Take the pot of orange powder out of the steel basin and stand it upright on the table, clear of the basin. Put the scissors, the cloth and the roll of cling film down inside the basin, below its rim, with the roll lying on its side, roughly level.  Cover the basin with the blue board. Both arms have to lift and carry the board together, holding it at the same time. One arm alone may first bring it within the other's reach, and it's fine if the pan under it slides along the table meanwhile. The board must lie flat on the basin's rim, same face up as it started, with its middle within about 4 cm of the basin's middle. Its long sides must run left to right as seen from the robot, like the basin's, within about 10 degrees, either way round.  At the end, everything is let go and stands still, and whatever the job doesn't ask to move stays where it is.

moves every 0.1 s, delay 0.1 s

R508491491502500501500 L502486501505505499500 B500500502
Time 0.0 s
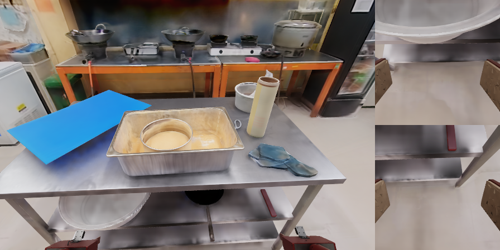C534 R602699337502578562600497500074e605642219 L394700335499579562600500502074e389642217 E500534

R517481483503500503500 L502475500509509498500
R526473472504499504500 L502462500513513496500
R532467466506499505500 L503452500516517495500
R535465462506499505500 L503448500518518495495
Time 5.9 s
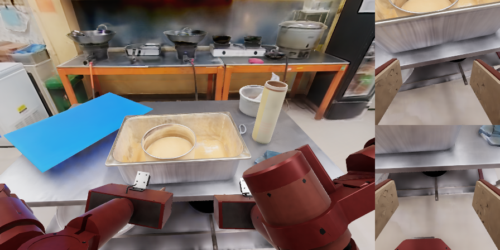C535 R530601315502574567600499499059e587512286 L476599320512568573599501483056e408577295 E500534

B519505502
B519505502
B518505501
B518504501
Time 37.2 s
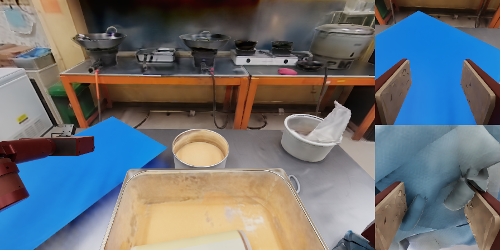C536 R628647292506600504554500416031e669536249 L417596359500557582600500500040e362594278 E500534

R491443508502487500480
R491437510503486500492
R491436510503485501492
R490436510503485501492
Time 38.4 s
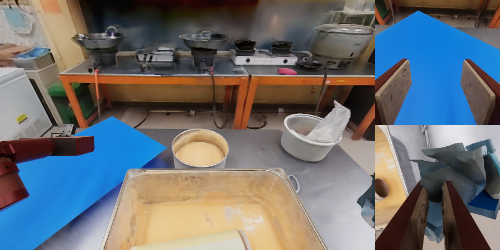C536 R603575305495598518598508483009e658514245 L417596359500557582600500500040e362594278 E500534

R437490514504475501492
R436497513503476500492
R436500513503477500492
R435501513504476501492
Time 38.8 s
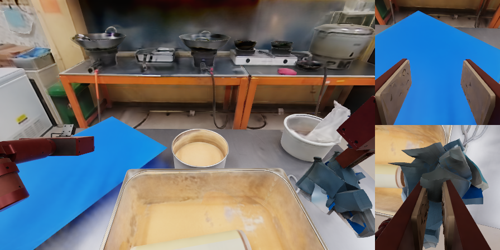C536 R575570312487597520597508522009e644509259 L417596359500557582600500500040e362594278 E500534

R436501513504476501492e459496529
R436501513503476500492e455498529
R435501512503476500492
R436506512503476500492
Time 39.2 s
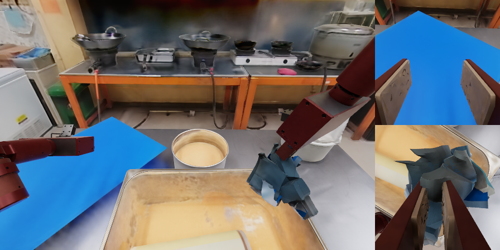C536 R543570318477596518579507561009e623509273 L417596359500557582600500500040e362594278 E500534

R436510512503476500492
R442525509503477500492
R448538507503479500492
R460550504503482500492
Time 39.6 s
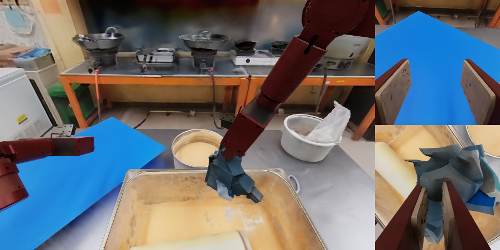C536 R521578322471595515556504583009e607515284 L417596359500557582600500500040e362594278 E500534

R471558501502484501492
R477562500501487500492
R479563499501489500492
R478558499501490500492
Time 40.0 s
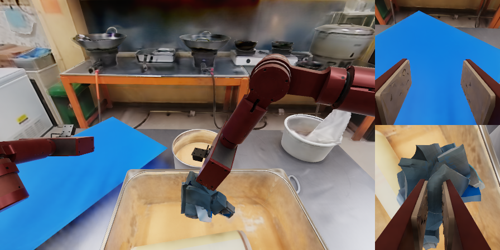C536 R507606324467594511533501594009e597531292 L417596359500557582600500500040e362594278 E500534

R477554499501492500492
R476549499501494500492
R475545499500496500492
R472541499
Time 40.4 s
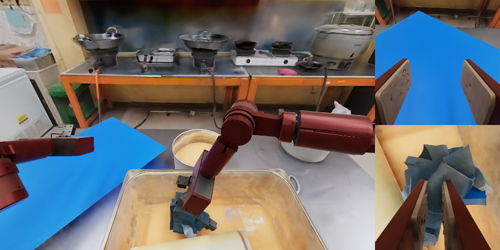C536 R497625323466594509525500597009e589543296 L417596359500557582600500500040e362594278 E500534

R470540498
R476531498
R482523498
R492513499
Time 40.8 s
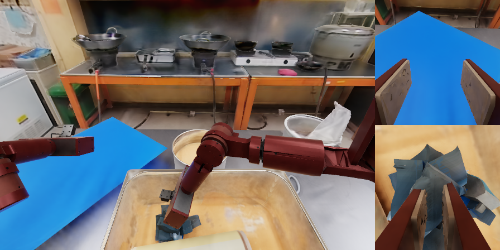C536 R483639323464593509523500597009e577554296 L417595359500557582600500500040e362593278 E500534

R501507499
R500500500500500500492 L500502500
L500503500
R502502500 L500503501
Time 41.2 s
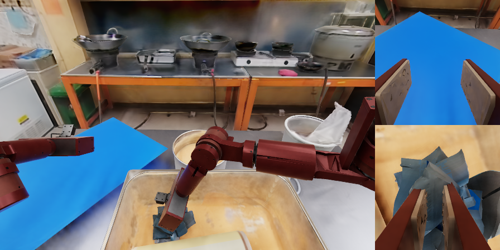C534 R482631326464593509522500597009e575547299 L417587362499557582600500501040e362585281 E500534

R502501500 L500502501
L500502500
R501501500 L500503500
R501500500 L500503501
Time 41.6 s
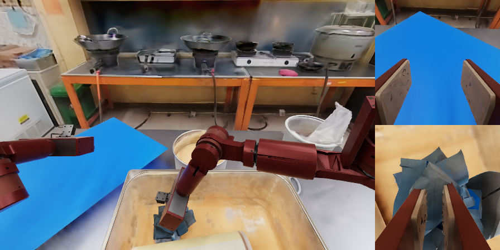C534 R483630326464593509523499597009e575546299 L417587362499557582600500501040e362585281 E500534

hold
hold
hold
hold
